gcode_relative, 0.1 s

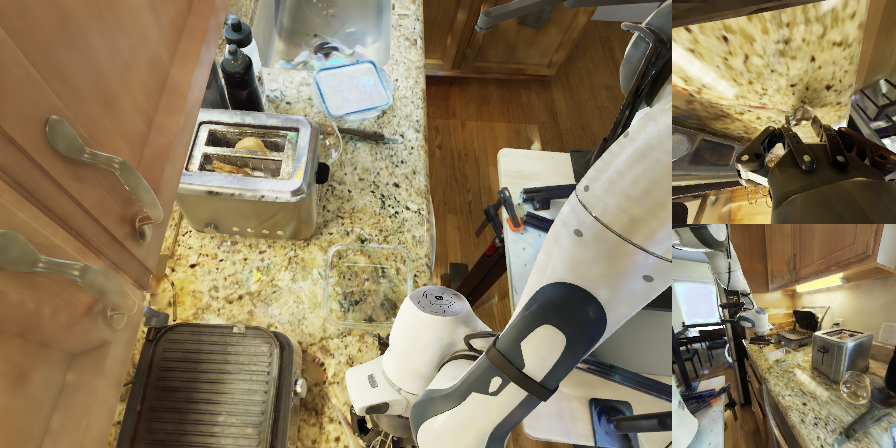R 417 411 28, 12 53 -84, -88 44 15, 43. Camera 494 400 828, 4 -46 -89, -100 -9 0

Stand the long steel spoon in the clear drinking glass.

G91 G1 X-0.5 Y-13.9 Z0.0 A-2.1 B1.3 C0.5 S3.3
